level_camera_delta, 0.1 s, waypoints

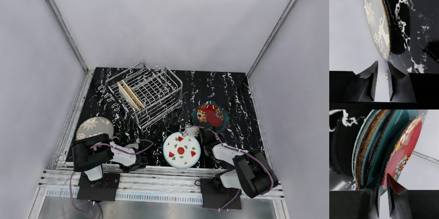R 264 931 441, 9 60 79, 6 -80 60, 7. L -297 935 311, -57 42 71, 24 91 -34, 16. Camera 994, 1 86 51, 100 -1 0

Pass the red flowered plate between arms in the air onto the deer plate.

R501501498499500500493 L500500500500500500501
